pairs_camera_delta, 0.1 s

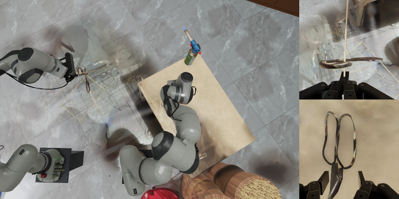R 191 -39 1320, -6 24 97, -65 -75 15, 57. L -465 -154 1118, 25 14 96, 20 96 -19, 2. Camera 1347, 0 -20 -98

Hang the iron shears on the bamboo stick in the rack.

R: position x=+18 y=+5 z=-9 rotation rx=+2.4 ry=+3.7 rz=+2.8 grip=+1 | L: position x=+0 y=+0 z=+0 grip=-2
